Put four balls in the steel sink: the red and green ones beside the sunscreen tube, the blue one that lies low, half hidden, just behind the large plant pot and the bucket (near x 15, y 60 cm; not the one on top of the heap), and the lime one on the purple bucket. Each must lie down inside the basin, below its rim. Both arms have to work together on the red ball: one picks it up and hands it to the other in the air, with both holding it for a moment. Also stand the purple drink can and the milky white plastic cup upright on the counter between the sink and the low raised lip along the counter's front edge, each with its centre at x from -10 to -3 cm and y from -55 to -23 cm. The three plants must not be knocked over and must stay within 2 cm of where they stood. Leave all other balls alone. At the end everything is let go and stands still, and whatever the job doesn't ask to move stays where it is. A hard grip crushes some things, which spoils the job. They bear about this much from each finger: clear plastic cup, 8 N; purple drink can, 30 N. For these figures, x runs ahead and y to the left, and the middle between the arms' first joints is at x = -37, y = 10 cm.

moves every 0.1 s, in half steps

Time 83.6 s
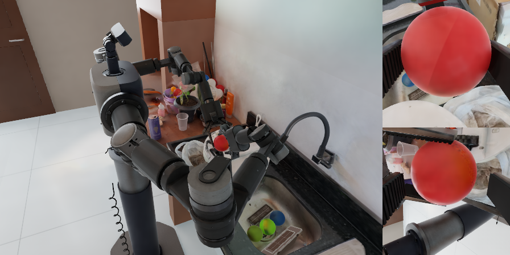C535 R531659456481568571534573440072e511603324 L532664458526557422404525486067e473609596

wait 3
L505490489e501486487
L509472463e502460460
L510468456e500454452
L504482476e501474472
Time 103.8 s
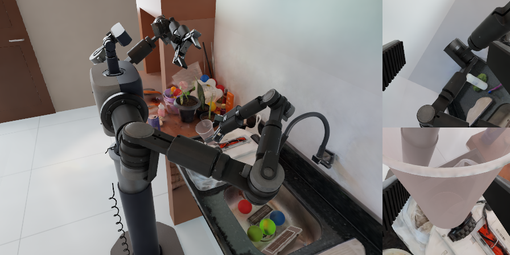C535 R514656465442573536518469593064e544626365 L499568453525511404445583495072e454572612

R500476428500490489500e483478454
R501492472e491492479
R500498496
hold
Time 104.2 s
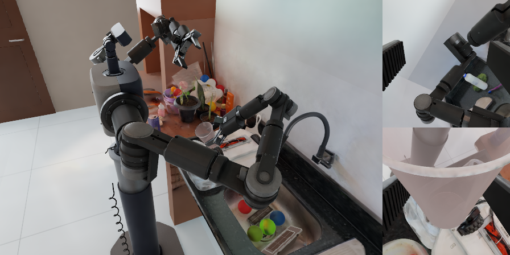C535 R514654459444576534515469594064e542625359 L499568453525511404445583495072e454572612

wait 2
R509518495499504508500e494512489
R529568482495514528500e481538468
R548636457489528547500e463564443
R550696421483538556500e447572426
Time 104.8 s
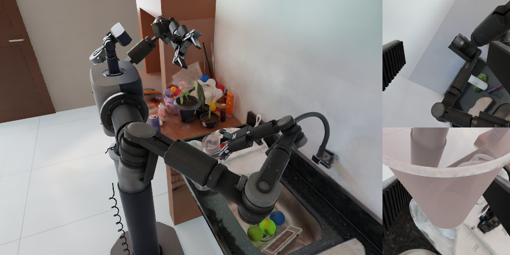C535 R521673453433563539532477592064e538632352 L499568453525511404445583495072e454572612

R535722385476542553500e438564422
R510706372473538543500e442546432
R495638403480526526500e460526455
R493558454491510511500e483510480
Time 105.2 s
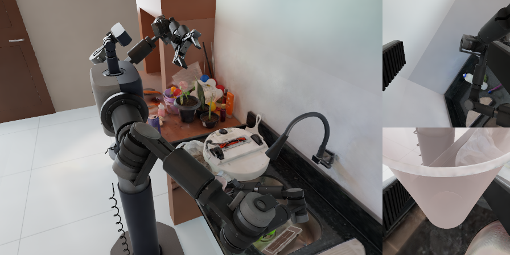C535 R524707432428552546555501584064e528640341 L499568453525511404445583495072e454572612

R496512490
hold
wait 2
R502506501
R502512501
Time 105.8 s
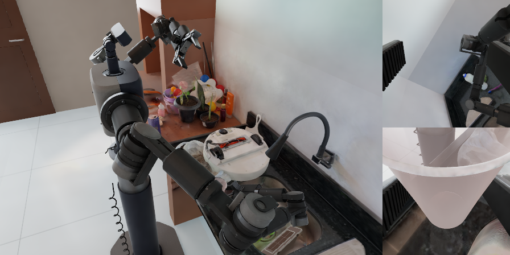C535 R524708432428551547555501584064e528640341 L499568453525511404445583495072e454572612

R500514500
R498514499
R500518500
R500522500
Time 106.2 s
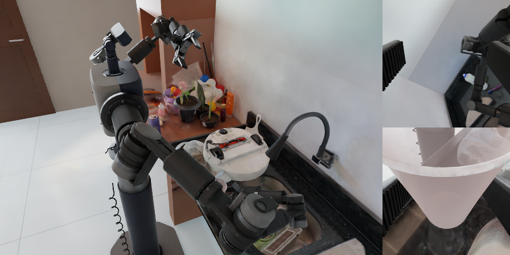C535 R524711432428551547555500584064e528642341 L499568453525511404445583495072e454572612

R500520500
R498516499
R497508501500502500511
R499502502500502500511
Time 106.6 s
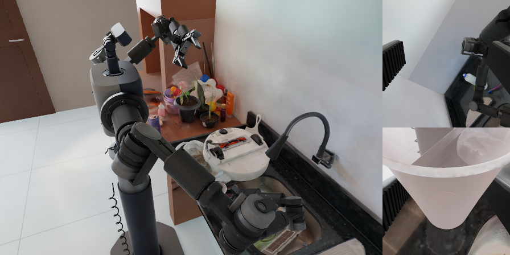C535 R524714432428551547555500583065e528643342 L499568453525511404445583495072e454572612

R501500498500500500510
R501500498500500500505
R498500499
hold
R500500500
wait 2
R509496495
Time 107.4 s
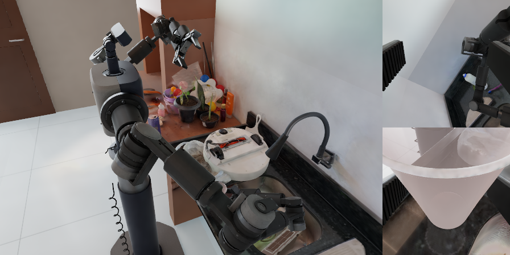C535 R524714432428551548556501583073e528643342 L499568453525511404445583495072e454572612

R517490490
R520486489
R520486489
R520486489
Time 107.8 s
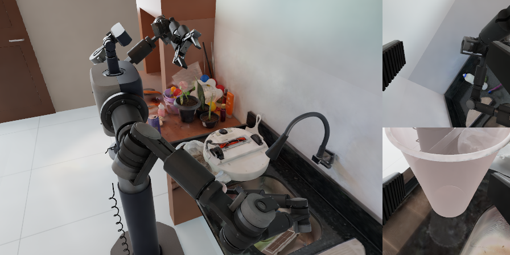C535 R528711429428551547556501583073e528642342 L499568453525511404445583495072e454572612

R520486489
R522484490
R520486489
R520486489
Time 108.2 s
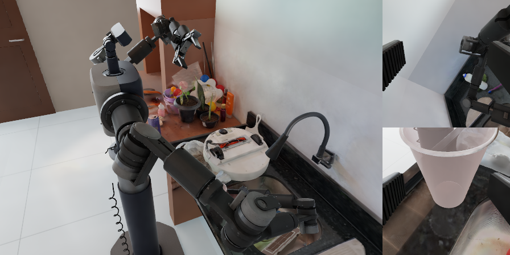C535 R531709427428551548556501583073e529641343 L499568453525511404445583495072e454572612

R520486489
R513492495
R504498500
hold
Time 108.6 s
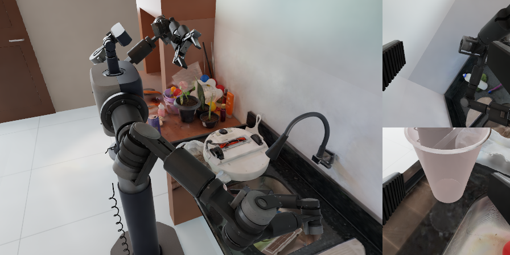C535 R534707425428551548556501583073e530640343 L499568453525511404445583495072e454572612

hold
R506488500500494496500e504492502
R516458498501484483500e512476507
R535418495500472465500e518452508
R553388488498462449500e521430511
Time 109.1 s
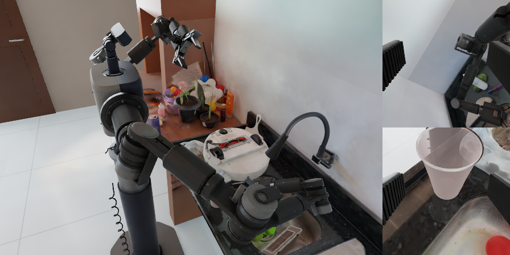C535 R537699424430560539545496589073e532636345 L499568453525511404445583495072e454572612

R569366479492460436500e521416511
R580352469489464428500e514408508
R583348463487472427500e507406505
R576356463485480433500e499414502
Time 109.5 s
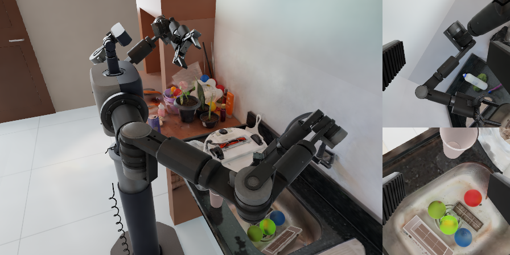C535 R554668416464592514514491599073e535617347 L499568453525511404445583495072e454572612

R559378468488488445500e497432503
R536420481492496466500e496458500
R514466493497498486500e498482499
R503492499
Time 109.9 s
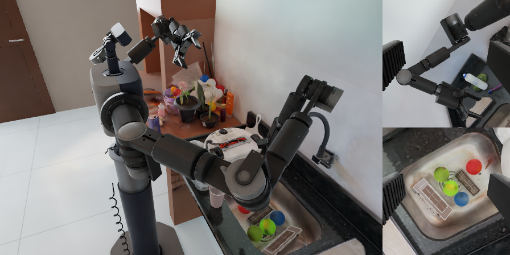C535 R560654412484598509508493599073e535609347 L499568453525511404445583495072e454572612

hold
hold
hold
R500506515502502501500e504502506
R503522555503502503500e517508527
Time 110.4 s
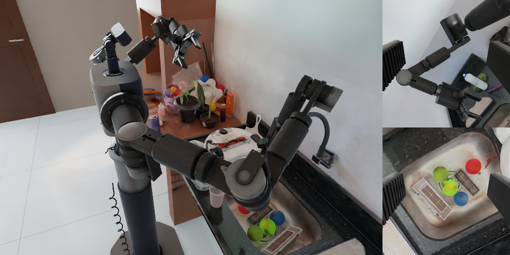C535 R561655415484598509509492599073e536609349 L499568453525511404445583495072e454572612

R500544608506502507500e535514556
R488566662509504510500e547524585
R466586700512504514500e554538609
R435600733514506519500e552550630
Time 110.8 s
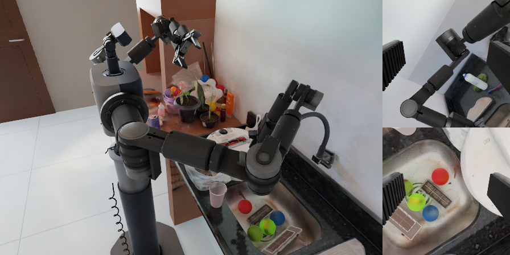C535 R557669451478596519516485598073e544615367 L499568453525511404445583495072e454572612

R396606751513508525500e545560651
R357606757513508531500e531570663
R320600752510510537500e514578669
R292588736510512539500e495582667
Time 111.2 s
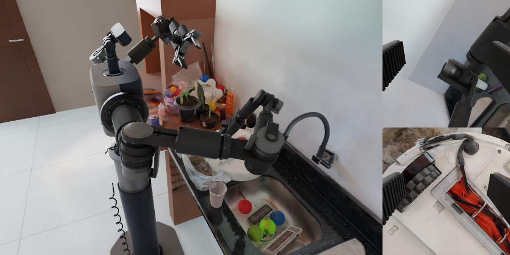C535 R528690504460586532531480593073e549629398 L499568453525511404445583495072e454572612

R274568711509512541500e477582657
R271546679504510541500e464576643
R284526648502508538500e457566627
R313510614502508531500e455552602
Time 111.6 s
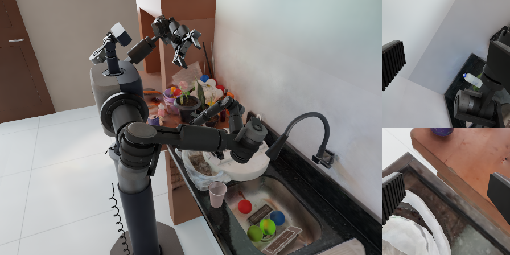C535 R485697540442571540545487588073e543643425 L499568453525511404445583495072e454572612

R354502578501506524500e463538571
R411500541500502515500e476522542
R463500515500498506500e489510517
R492500503
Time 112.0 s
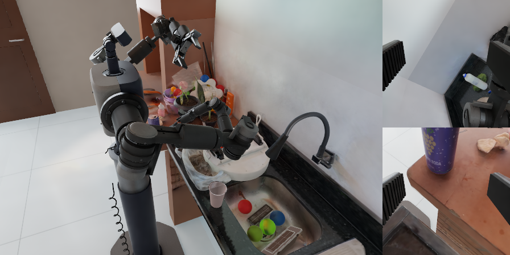C535 R470698548436565541548492587073e539647434 L499568453525511404445583495072e454572612

hold
hold
hold
R453496524501504509500e487512521
R365484569500510526500e457530562
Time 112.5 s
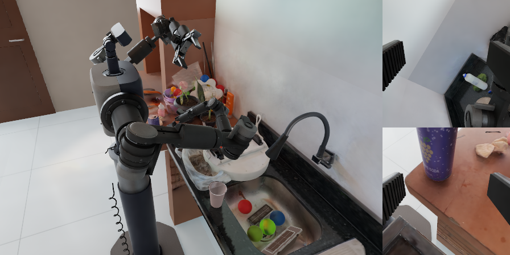C535 R463697553434561544551494586073e537649436 L499568453525511404445583495072e454572612

R340480571499508528500e445534574
R406490532498500514500e466518544
R474498506
hold
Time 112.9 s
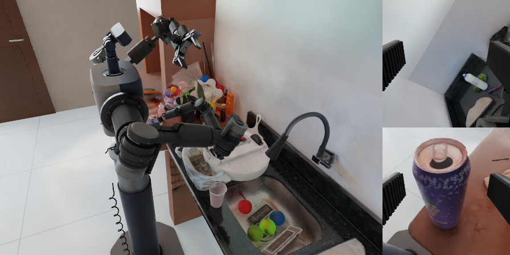C535 R447694560429555545553500585073e531652444 L499568453525511404445583495072e454572612

hold
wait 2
R496510500
R488520502
R484518506
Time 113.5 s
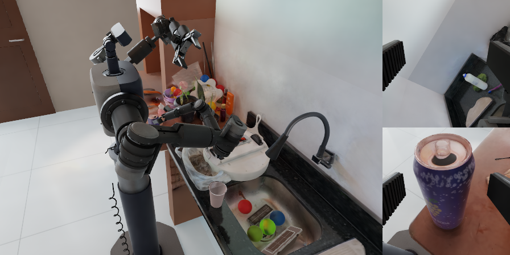C535 R445697560429555544553501585073e530654445 L499568453525511404445583495072e454572612

R484514508
R483512510
R481512509
R484512508
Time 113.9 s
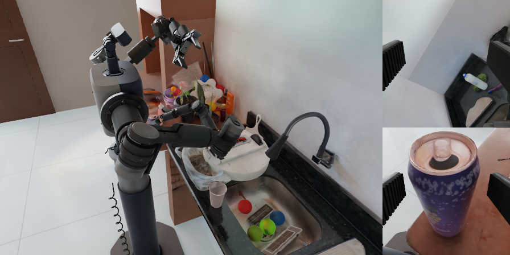C535 R442699561429555544553501585073e528655447 L499568453525511404445583495072e454572612

R484510508
R484510508
R484510508
R490508504501500498495
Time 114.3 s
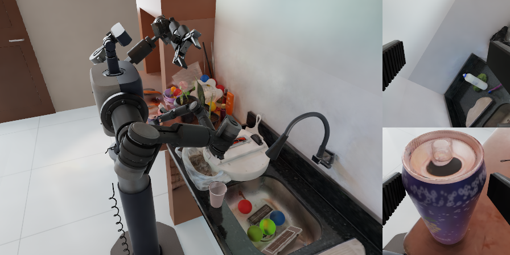C535 R439701563429555544553500585073e526656449 L499568453525511404445583495072e454572612

R495502502501500498495
R500500500500500500495
R500500500500500500495
R500500500500500500495
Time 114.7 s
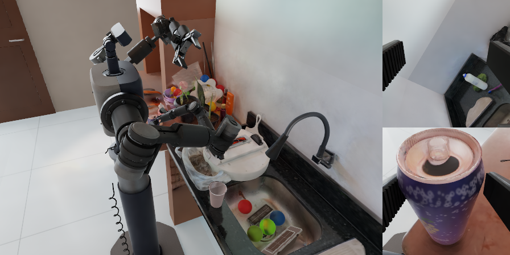C535 R439702563429555544553500585067e526656449 L499568453525511404445583495072e454572612

R500500500500500500495
R500500500500500500495
R500500500500500500495
R500500500500500500495
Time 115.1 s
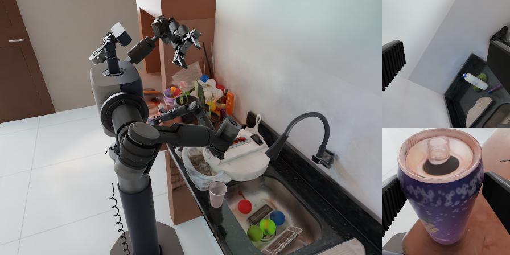C535 R439702563429555544553500585065e526656449 L499568453525511404445583495072e454572612

R500500500500500500508
hold
R502488501
R502476501
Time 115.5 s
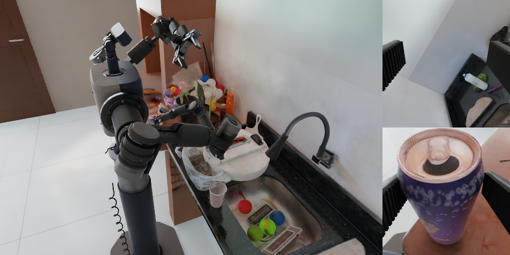C535 R439701563429555545553500585065e526656449 L499568453525511404445583495072e454572612

R504472502
R504472502
R504472502e502494501
R502472501e502494501
